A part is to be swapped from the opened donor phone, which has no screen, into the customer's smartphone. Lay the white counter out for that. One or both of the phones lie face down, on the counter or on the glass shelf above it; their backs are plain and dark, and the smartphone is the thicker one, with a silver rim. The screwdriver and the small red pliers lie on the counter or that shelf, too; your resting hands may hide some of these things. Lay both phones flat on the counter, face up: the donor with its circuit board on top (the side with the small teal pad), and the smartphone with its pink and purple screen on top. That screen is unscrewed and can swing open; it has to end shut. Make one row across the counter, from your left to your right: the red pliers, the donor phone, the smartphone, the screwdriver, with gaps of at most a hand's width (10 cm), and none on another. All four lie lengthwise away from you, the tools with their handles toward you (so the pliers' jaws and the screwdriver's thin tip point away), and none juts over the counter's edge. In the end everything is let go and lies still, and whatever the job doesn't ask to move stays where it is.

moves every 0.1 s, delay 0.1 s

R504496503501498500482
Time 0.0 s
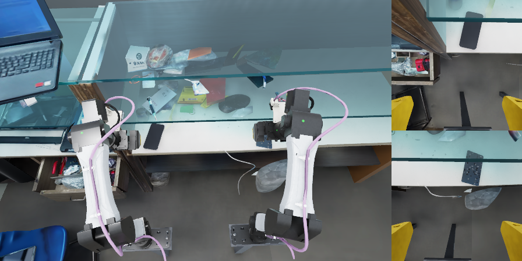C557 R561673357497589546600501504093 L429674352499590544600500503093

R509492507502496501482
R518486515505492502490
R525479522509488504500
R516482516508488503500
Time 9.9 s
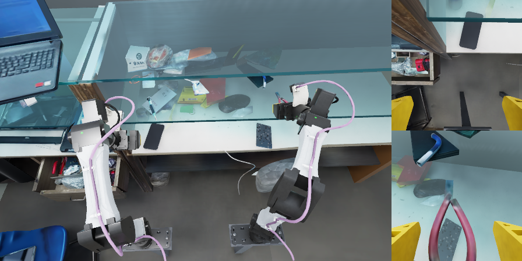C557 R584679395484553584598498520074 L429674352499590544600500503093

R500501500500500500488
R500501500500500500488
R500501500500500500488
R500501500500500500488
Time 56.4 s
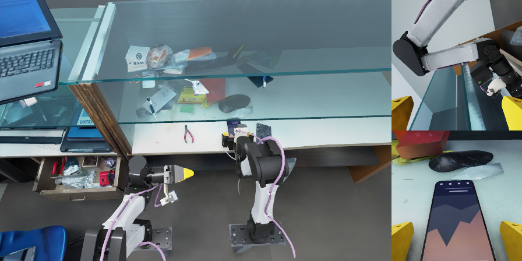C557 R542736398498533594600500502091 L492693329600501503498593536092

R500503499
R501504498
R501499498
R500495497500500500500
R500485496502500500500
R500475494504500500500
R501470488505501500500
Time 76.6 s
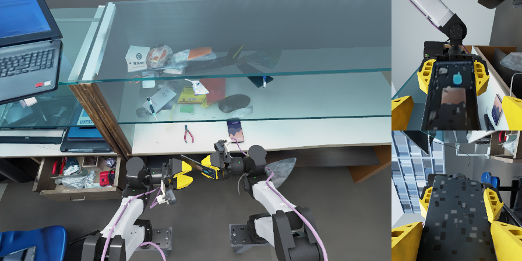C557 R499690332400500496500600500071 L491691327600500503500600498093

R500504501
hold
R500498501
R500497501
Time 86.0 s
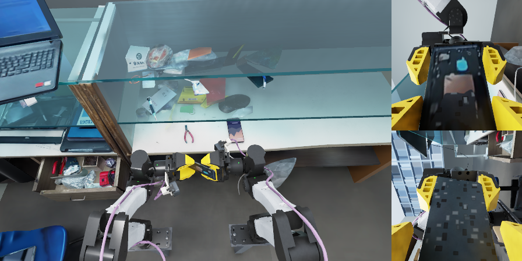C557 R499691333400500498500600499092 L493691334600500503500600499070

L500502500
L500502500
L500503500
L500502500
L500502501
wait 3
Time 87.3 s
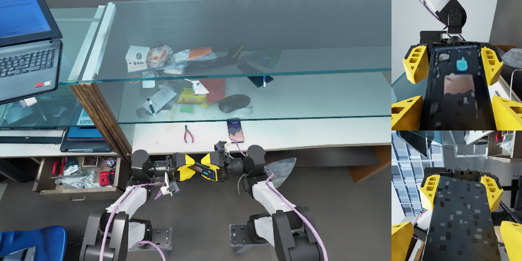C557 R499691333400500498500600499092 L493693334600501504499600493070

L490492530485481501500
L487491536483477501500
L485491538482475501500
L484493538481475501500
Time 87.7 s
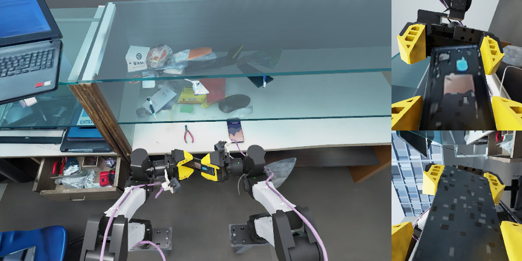C557 R499691333400500498500600499092 L491694340598504518501597476070

L483495537480475501500
L482497535480476500500
L482498533480475500500
L482499531481476499500
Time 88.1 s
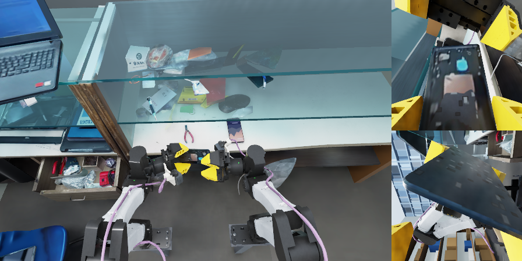C557 R499691333400500498500600499092 L487697348592512537507589455070

L483500531483475499500
L484500532484475499500
L486501532485475499500
L487503532486475498500
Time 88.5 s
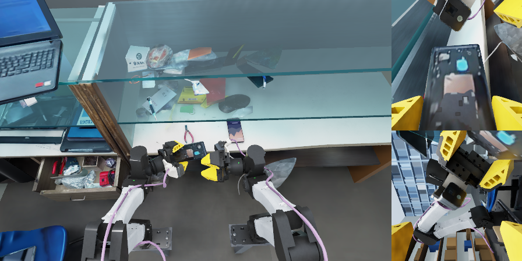C557 R499691333400500497500600499092 L482703355582522553519577439070

L492504532487475498500
L495506534488474497500
R500499502501499501500 L500494539494473493500
R501499504 L503480545501472490500
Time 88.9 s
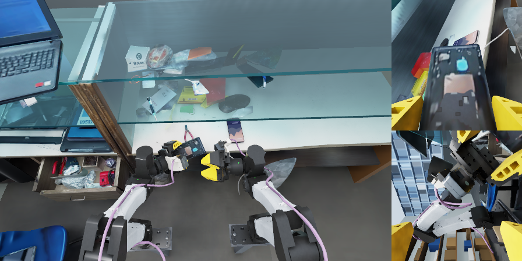C557 R499691333400500497500600499092 L482712360570535562533562429070

R501494504500499500500 L507472549505472487500
R501487503500498500500 L510466551507471485500
R501476491 L512464549507472483500
R501465481 L513463547507473482500
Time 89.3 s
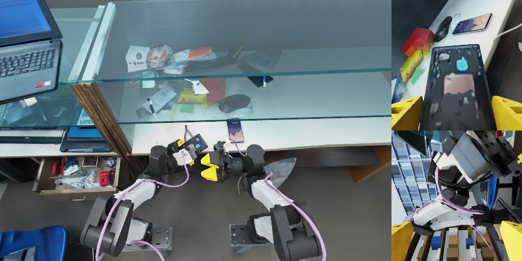C557 R499691333400500495500600496092 L486718367558540571548553430070

R501465479 L509461541509477484500
R504469476 L511463541508476483500
R505476474497502499500 L515466541507475481500
R504482479497503499500 L520471542505473480500
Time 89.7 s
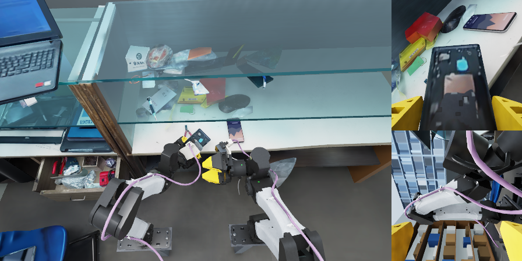C557 R500682326400499495499600502092 L491721373547542578565544437070

R503486486498503500500 L521474542504472479500
R501492498497503500500 L518478540503470480500
R500495503497502499500 L516481539501469481500
R500495503498502499500 L514485537501469482500
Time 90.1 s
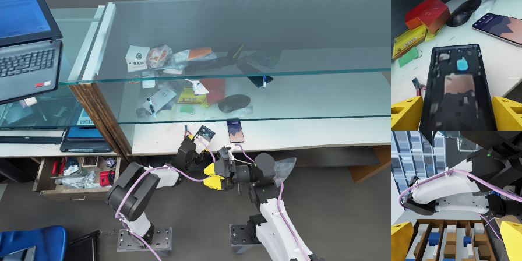C557 R501679320400499495499600502092 L499726381534545583581531450070

R500494503 L512490534500468483500
R500491503 L510492532501468484500
R500490503503502500500 L510492531502467485500
R500491503503502501500 L510489530504468485500
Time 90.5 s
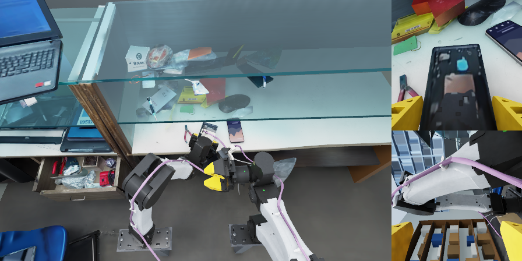C557 R501679320400500495500600499092 L506731389516548586595517473070

R500495503 L509488528505468485500
R500498502 L505490523505473487500
R500498501 L502494520504477490500
L498497516503484493500
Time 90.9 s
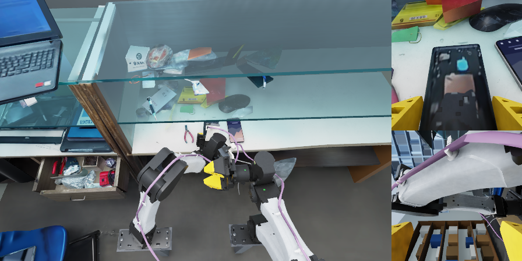C557 R501678321400500496500600500092 L511733394503548587600505493070

L497499514503488496500
L497494511504491498500
L498492512504493498500
R500503500 L499489513505494498500
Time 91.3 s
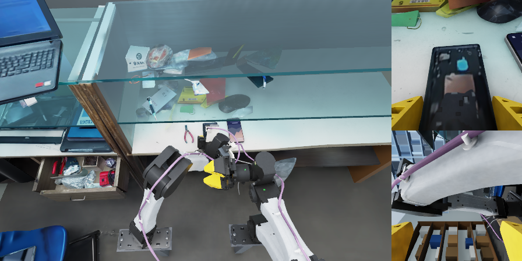C557 R501677321400499497499600501092 L511738394500552585600503498070

R500503500 L500488513505495498500
R500504500 L499491513505495499500
R500504499 L499494512504496499500
R500504499 L499495511503497500500
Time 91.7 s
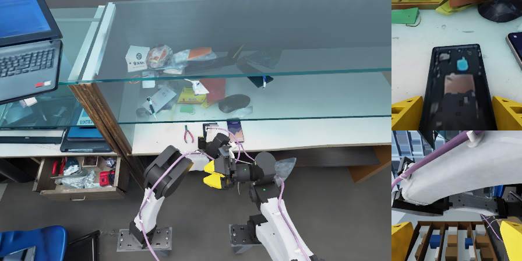C557 R501677321400499497499600501092 L511739395500552585600502499070

R500504500 L500496509503497500500
R500503500 L500498508502498500500
L500498508502498500500
L500498508502498501500
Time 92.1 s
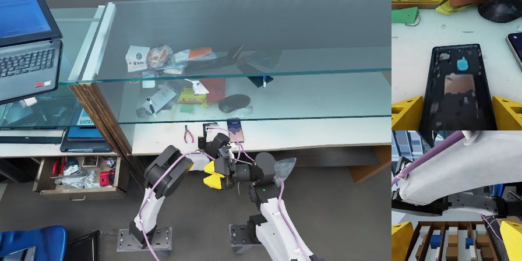C557 R501678321400499497499600500092 L511739395500552585600501500070

L500498508502498501500
L500497508503498501500
L500497508502498501500
L500497507502498501500
L499497506502498501500
L497497504
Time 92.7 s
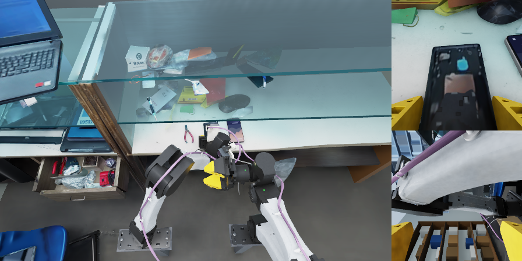C557 R501678321400499497499600500092 L512739396500552586600500500070

L496497503
L496497503
L496497503
L497497503
L497498502
L497498502
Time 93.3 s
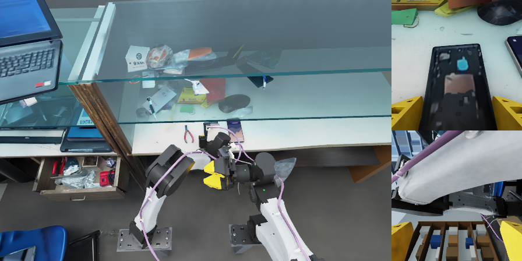C557 R501678321400499497499600500092 L512739396499551586600501501070

L498498501
L498498501
L499498501
hold
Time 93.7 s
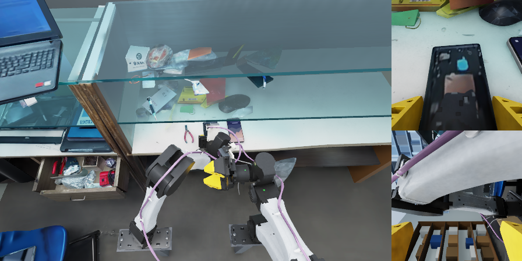C557 R501678321400499497499600500092 L511739396498551586600502501070

hold
hold
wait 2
L500499500501500500524
L501499500501500499524
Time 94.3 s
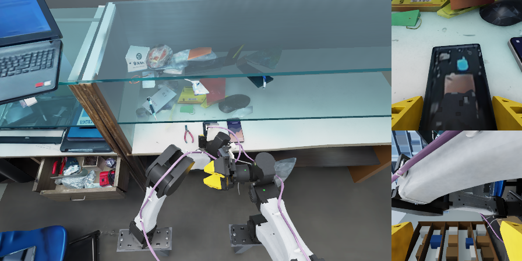C557 R501678321400499497499600500092 L511739397497551586600502502078

L501499500500501499514
hold
L502501499
L502501499
L503496498500501499500
L502492498501501500500
L501481496503501500500
L500470494506500500500
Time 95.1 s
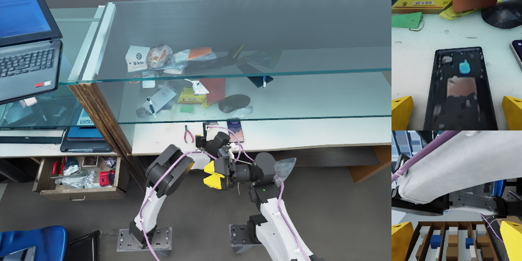C557 R501678321400499497499600500092 L511738397497550587600503502093

L499464487507499500500
L497463480507498501500
L501472479507501496500
L508481480508505492500
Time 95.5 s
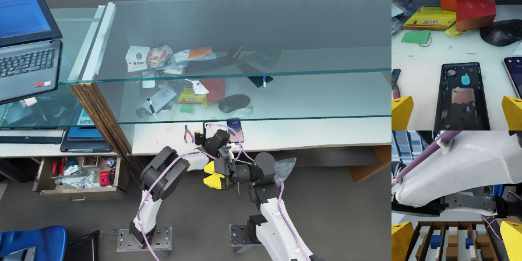C557 R501678321400499497499600500092 L510727395497543590600500504093

L512493487506512488500
L516499492505518487500
L511504493502525490500
L502507493501528494500
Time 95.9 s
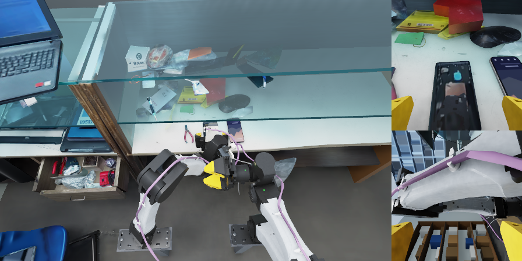C557 R501678321400499497499600500092 L512728392508540592600493495093

L492506483496527500500
L492500472492527505500
L499476458492526506500
L499462449492525508500
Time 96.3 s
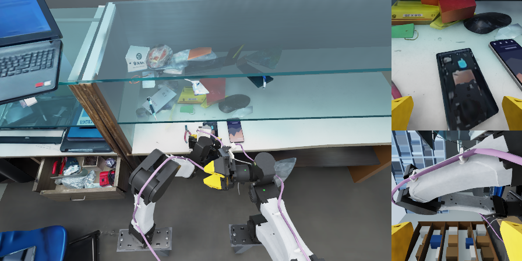C557 R501678321400499497499600500092 L506730390524544587597493476093

L491462440489520511500
L483471435486516514500
L475482432483512517500
L470486433483508518500
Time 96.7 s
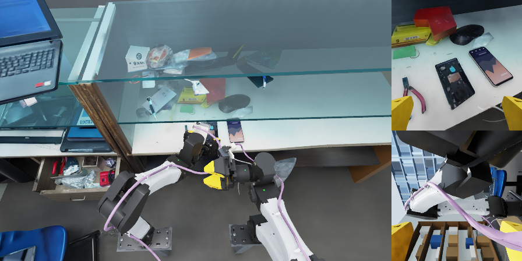C557 R501678321400499497499600500092 L503708378535545582593497463093

L469495439483505518500
L469500447485503517500
L467500456487500515500
L472502465490499513500
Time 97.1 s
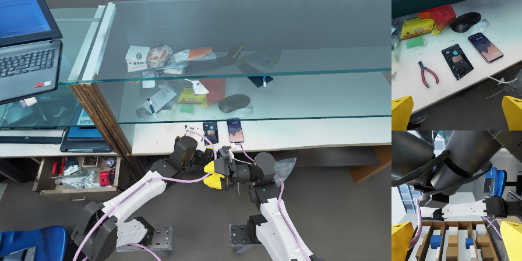C557 R501678321400499497499600500092 L494700361532557576591504459093

L470497469492498512500
L468493470493496511500
L464488469494495511500
L469490473495496509500
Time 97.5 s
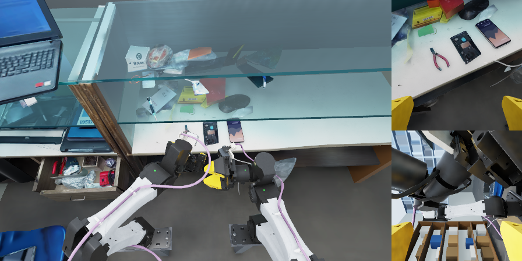C557 R501678321400499497499600500092 L485695354524562575592509462093

L460485472494492510500
L450480470494488511500
L444471478495483509500
L442466487496479506500
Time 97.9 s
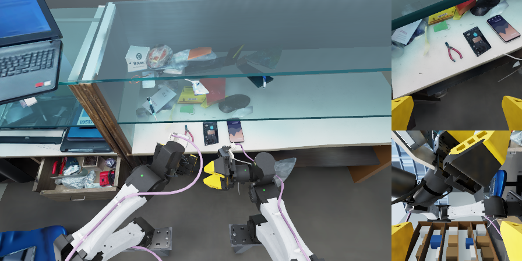C557 R501678321400499497499600500092 L475685348515563576594514470093

L449472508497475502500
L459477524497474500500
L475485532499479497500
L486489535502484496500
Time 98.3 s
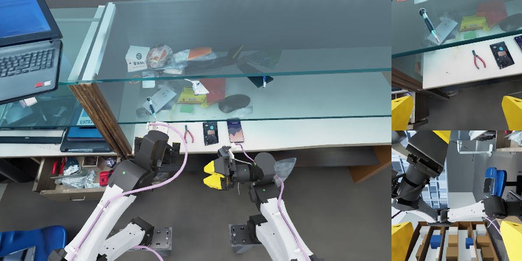C557 R501678321400499497499600500092 L462672355496560580599513495093

L493489534505488494500
L496483526508491493500
L496479532510491492500
L495483537509491492500
